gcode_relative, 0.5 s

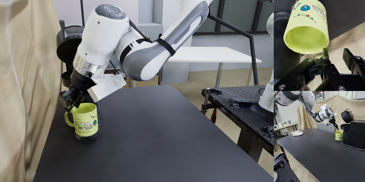R 831 12 163, 41 -32 -86, 63 78 1, 29. Camera 719 602 460, -16 -90 -39, -98 17 0

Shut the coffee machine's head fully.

G91 G1 X-11.4 Y-6.3 Z112.1 A-6.1 B-6.5 C-3.2 S0.3
